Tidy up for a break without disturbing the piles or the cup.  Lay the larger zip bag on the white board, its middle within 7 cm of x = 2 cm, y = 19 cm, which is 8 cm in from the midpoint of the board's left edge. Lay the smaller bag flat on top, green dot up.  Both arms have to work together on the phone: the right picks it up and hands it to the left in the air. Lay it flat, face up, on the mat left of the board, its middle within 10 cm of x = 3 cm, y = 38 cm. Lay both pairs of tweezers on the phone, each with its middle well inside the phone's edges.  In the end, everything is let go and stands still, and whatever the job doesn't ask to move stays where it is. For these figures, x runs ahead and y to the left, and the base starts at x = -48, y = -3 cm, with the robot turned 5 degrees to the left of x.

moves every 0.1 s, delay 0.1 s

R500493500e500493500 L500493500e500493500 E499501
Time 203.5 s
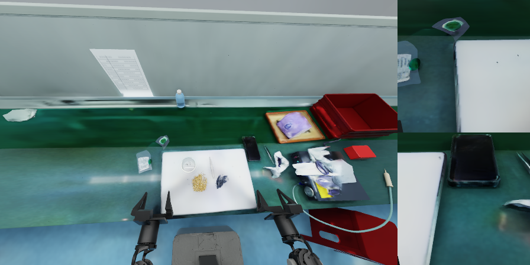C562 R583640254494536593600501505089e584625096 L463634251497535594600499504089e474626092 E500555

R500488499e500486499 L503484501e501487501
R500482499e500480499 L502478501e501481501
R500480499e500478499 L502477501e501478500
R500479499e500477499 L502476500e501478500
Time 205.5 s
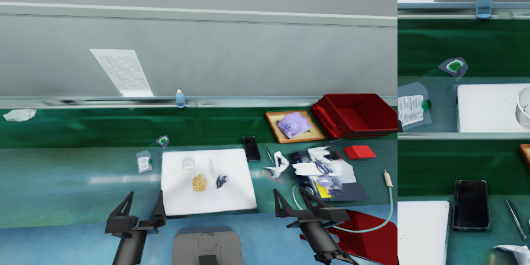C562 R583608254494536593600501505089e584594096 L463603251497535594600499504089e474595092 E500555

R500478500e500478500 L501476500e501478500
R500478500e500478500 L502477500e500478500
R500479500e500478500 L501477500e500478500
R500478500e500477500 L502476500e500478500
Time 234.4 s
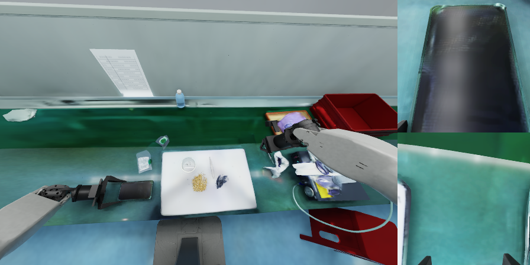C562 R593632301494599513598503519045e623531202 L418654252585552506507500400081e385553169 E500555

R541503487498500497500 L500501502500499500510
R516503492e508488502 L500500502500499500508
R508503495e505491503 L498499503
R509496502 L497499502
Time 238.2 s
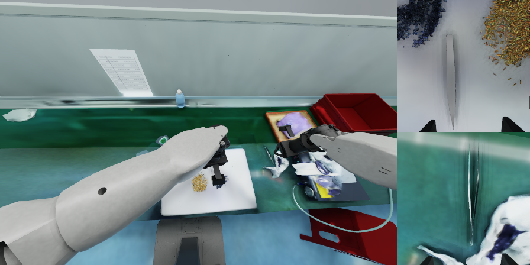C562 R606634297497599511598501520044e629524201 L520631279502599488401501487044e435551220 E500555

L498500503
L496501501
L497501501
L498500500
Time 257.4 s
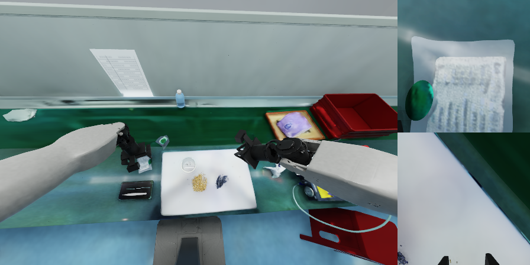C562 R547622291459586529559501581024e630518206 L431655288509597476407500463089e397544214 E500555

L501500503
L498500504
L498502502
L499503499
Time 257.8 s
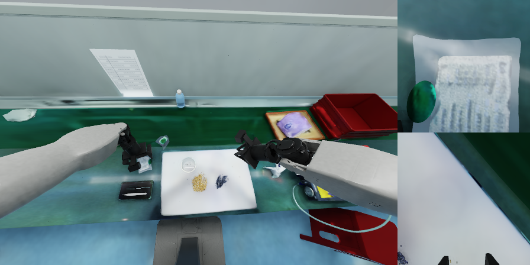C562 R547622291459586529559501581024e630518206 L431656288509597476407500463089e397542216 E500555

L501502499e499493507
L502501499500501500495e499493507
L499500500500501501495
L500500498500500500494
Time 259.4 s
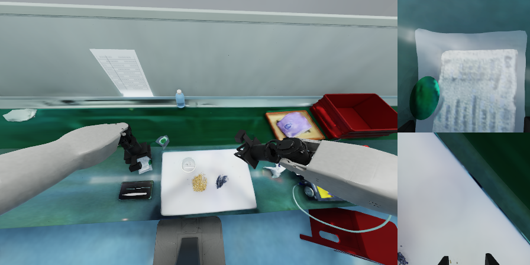C562 R547622291459586529559501581024e630518206 L433655288509597476407500464072e395541218 E500555

L494476504
L494485503e488488504
L497493503e494491505
L498495505
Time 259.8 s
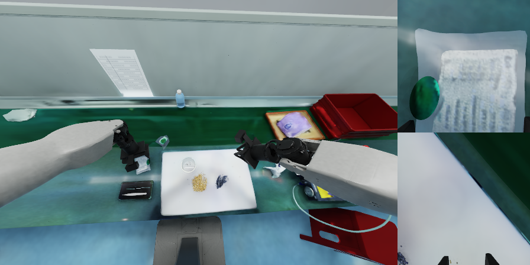C562 R547622291459586529559501581024e630518206 L432649287509597475407500464072e390538217 E500555

L500495506
L500497503
L500497502
L500498501
hold
L500498501
L500498501
hold
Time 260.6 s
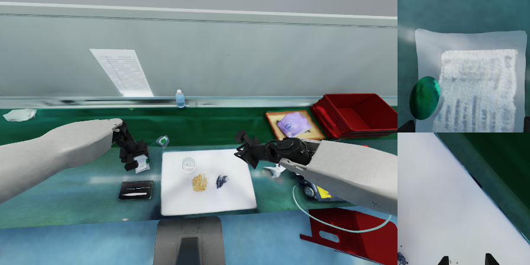C562 R547622291459586529559501581024e630518206 L431648288509597476407500464072e390537217 E500555

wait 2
L505492496500497500500
L509485493500493500500
L520473484499487500500
L524466478499481501500
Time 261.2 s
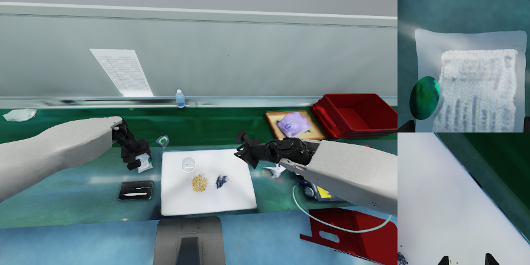C562 R547622291459586529559501581024e630518206 L436643288511597478410500456072e387537216 E500555

L534471468500479499500
L540479462500478500500
L546491456498477500500
L551500453498477499500
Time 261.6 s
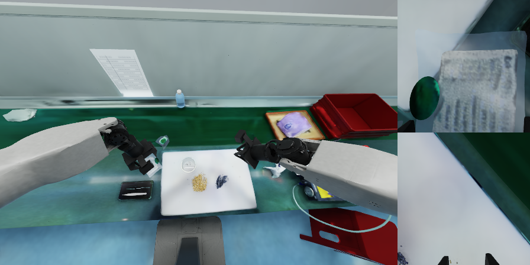C562 R547622291459586529559501581024e630518206 L450632280517597484430501429072e381537208 E500555

L552505454499477499500
L554506456499477499500
L542516465498477499500
L531524475499477499500
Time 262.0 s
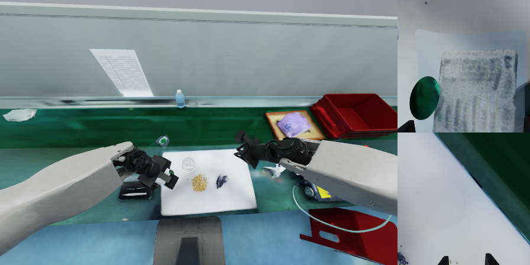C562 R547622291459586529559501581024e630518206 L469634265522597491459500409072e384545198 E500555

L515531485499479499500
L506535488498483500500
L501530492498489501500
L500522495499494500500
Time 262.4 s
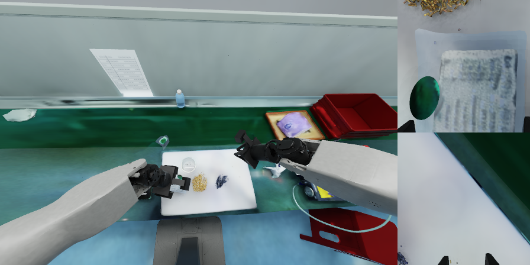C562 R547622291459586529559501581024e630518206 L477645260525597497485501401072e392553190 E500555

L501512498
L501506501
L502502499500500500514
L501501499500500500513
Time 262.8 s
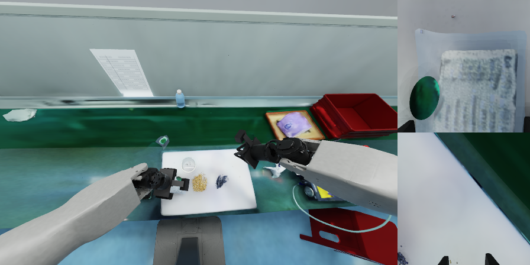C562 R547622291459586529559501581024e630518206 L476650259524597497489500401074e394554188 E500555

L501501499500501500508
L500500500
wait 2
L500494500
L500488500
L496482509500494499500
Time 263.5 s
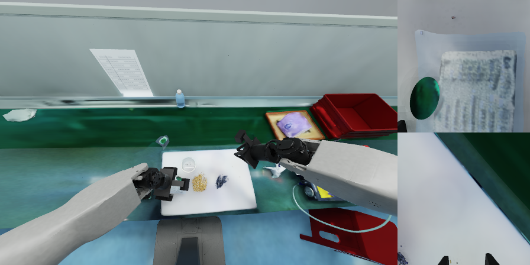C562 R547622291459586529559501581024e630518206 L476650259525597497489500401084e394554188 E500555

L493478517500489499500
L482485531500481498500
L478493538500476497500
L478499541500472497500
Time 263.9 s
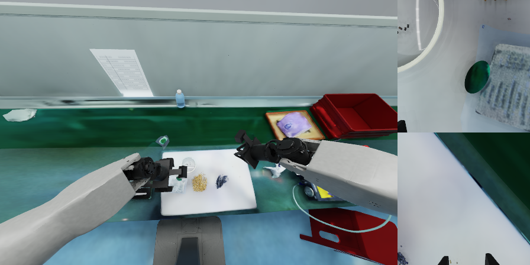C562 R547622291459586529559501581024e630518206 L473641270529596504508502400084e394555188 E500555

L479504538499471497500e523513489
L486504536499472496500e531515490
L489504536499472495500
L488504538500471496505
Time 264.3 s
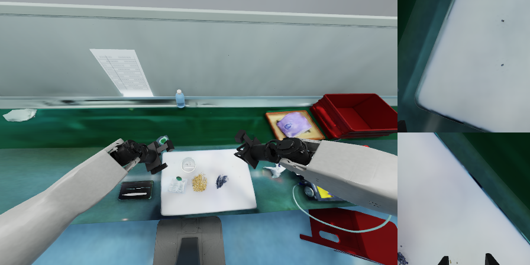C562 R547622291459586529559501581024e630518206 L461641289528594518549502413084e401559186 E500555

L486502542501471496505
L488500539502473496500
L490499537502474496500
L496499525501481497500
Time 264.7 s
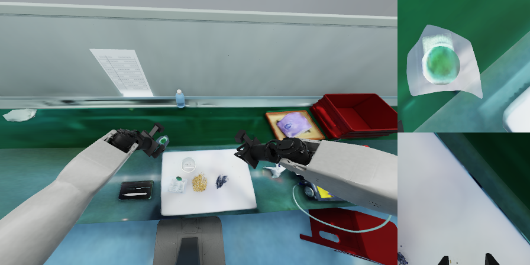C562 R547622291459586529559501581024e630518206 L451641308521592533580502441088e415563187 E500555

L501500515499488498500
L505499506499495499500
L501499502
L500498501
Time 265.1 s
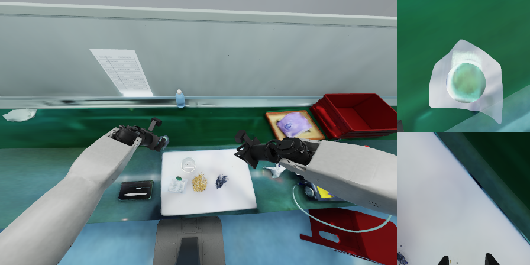C562 R547622291459586529559501581024e630518206 L451642312518592535589500454088e424564189 E500555

L499498501
L499498501
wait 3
L499504501
L499510503500501500500
L499519505
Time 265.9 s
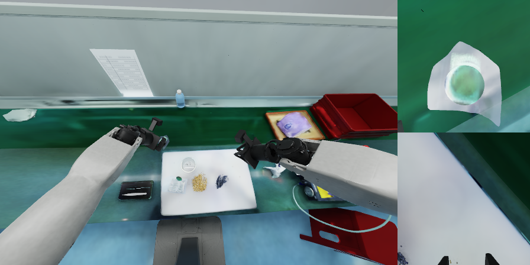C562 R547622291459586529559501581024e630518206 L450643313518592535589500454088e425564190 E500555

L500524507
L501521505
L506514504
L506508502
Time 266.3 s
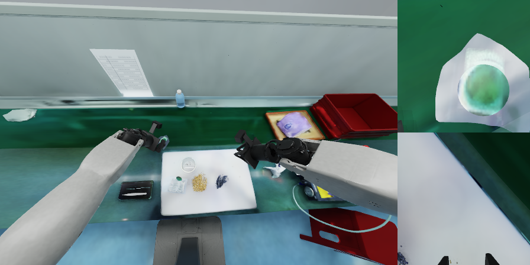C562 R547622291459586529559501581024e630518206 L448652314517592534589500454088e426563195 E500555

L505503502
L502501500
hold
hold
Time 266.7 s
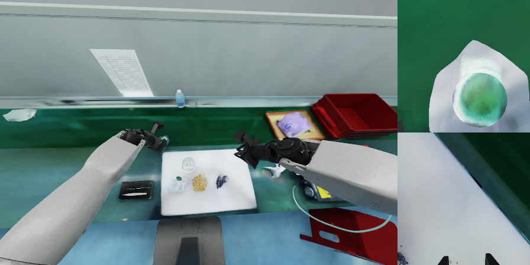C562 R547622291459586529559501581024e630518206 L449653315518592535589500454088e428563196 E500555

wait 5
L502500500
L502500500
L503501500
L503501501
L502502501
L501502501
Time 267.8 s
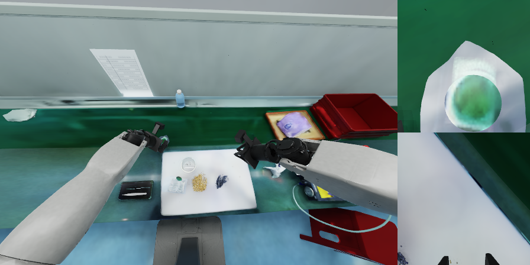C562 R547622291459586529559501581024e630518206 L450655315518592535589500454088e429563196 E500555

L500502501
L500502501
L500502501
L500502501
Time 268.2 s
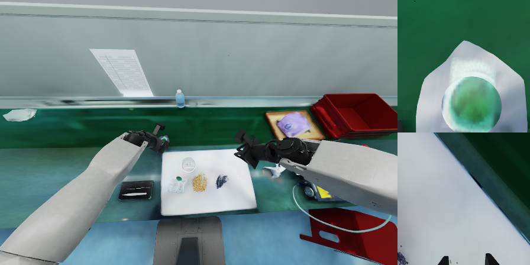C562 R547622291459586529559501581024e630518206 L451656315518592535589500454088e430563197 E500555

L500502501
L499502501
L499502500501501500495
L498502500501501500495
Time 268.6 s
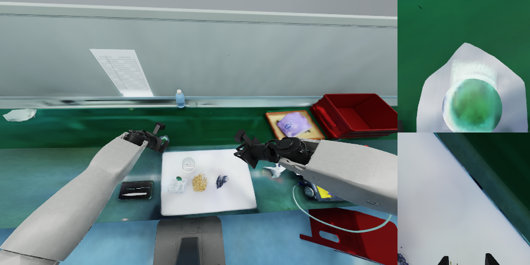C562 R546622292459586529559501581024e630518207 L451656315518592535589500454087e430562197 E500555

L498502499500500500494
L498502499500500500494
L498502499500500500494
L499501499500500500494
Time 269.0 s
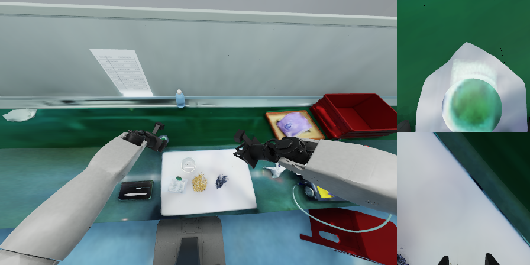C562 R546622292459586529559501581024e630518207 L450656316518592536589501454077e430562197 E500555

L500500499500500500494
L500500499500500500494
L500500499500500500494
L500500499499500500495
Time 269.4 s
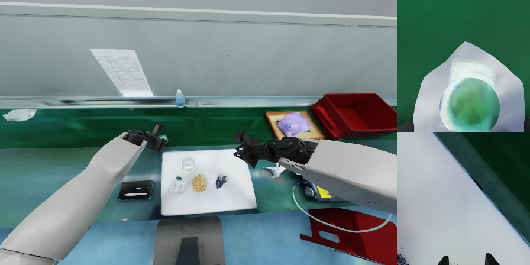C562 R546622292459586529559501581024e630518207 L449656316517592536589501454073e430562198 E500555

L500500499499500500495
L500491499500500500507
L500483499
L500478498
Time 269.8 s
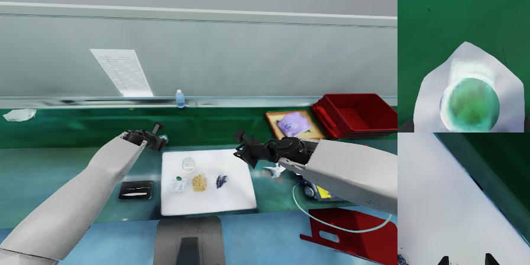C562 R546622292459586529559501581024e630518207 L450655316518592536589501454073e429562197 E500555

L499475501
L495484502
L495492502
L497496501
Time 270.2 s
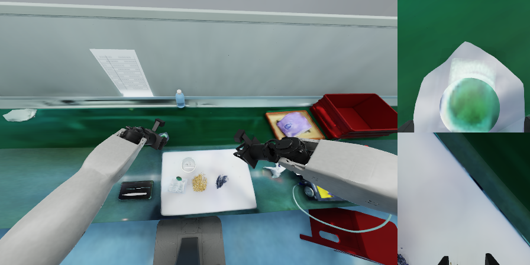C562 R546622292459586529559501581024e630518207 L452648316519591536588501453073e428563194 E500555

L498497500
L497497500
L497497500
L498498500
L499498501
L500497501
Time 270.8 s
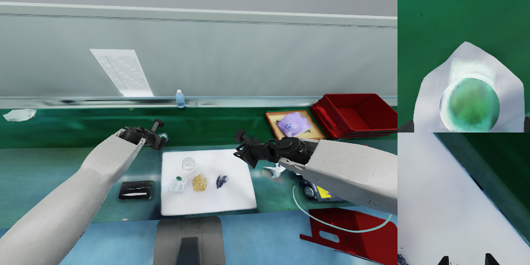C562 R546622292459586529559501581024e630518207 L451649316518592536588501453073e427563194 E500555

L500497501
L500498501
hold
hold
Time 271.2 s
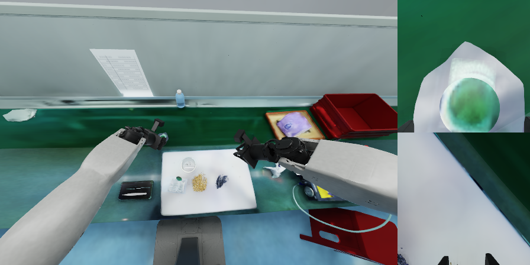C562 R546622292459586529559501581024e630518207 L451648316518592536588501453073e427563193 E500555

L503494492
L505490483
L511484464
L515481448
L520485435
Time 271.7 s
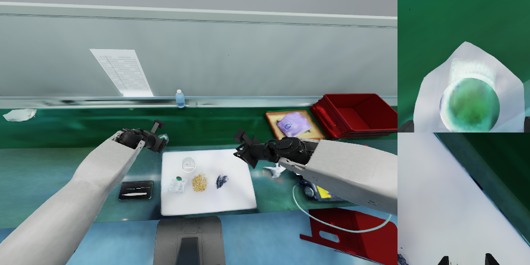C562 R546622292459586529559501581024e630518207 L454642309518591536589501454073e426565185 E500555

L522490429499499500500
L524496425e512506428
L527499421e525503421
L527504422e528499423
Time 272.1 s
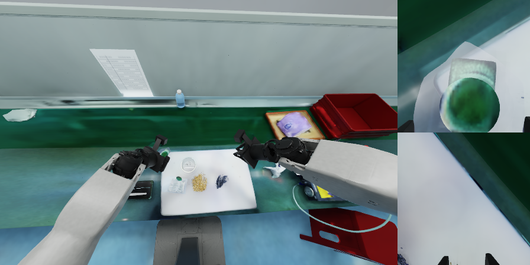C562 R546622292459586529559501581024e630518207 L461639287518592536589501454073e427568163 E500555

L532508420499499498500e527495425
L528516429e524493436
L521522441e521492449
L513522462e517494469
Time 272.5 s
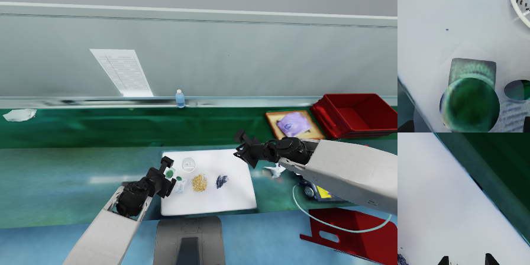C562 R546622292459586529559501581024e630518207 L470643264518592535589500455073e435568143 E500555

L507517482
L501507501
L500502505
L500501504501499501514
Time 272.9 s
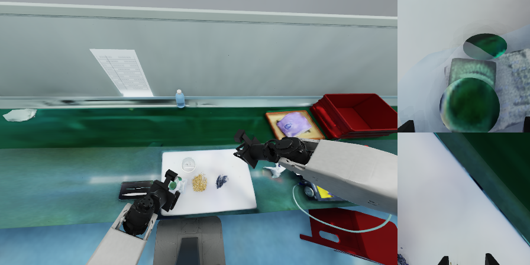C562 R546622292459586529559501581024e630518207 L473649256519592534589499455073e440567136 E500555

L501501501501499501513
L502500500500500500508
hold
Le506499499
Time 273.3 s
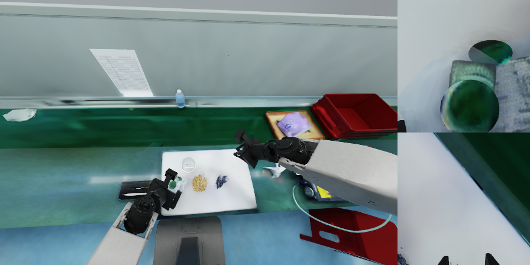C562 R546622292459586529559501581024e630518207 L473649257518592535590500456084e440567136 E500555

Le506499499
L502494500
L502488500
L499474499501500500500
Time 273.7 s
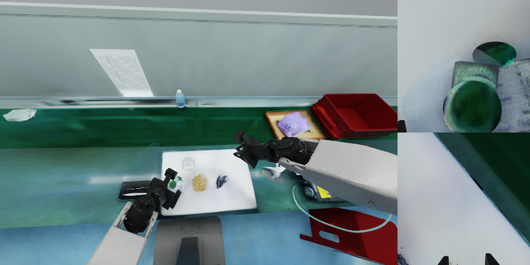C562 R546622292459586529559501581024e630518207 L473648257517592535589501455084e441567136 E500555

L497462497
L495454491504500498500
L491452486507500496500e495488466
L490463484505500497500e499489468
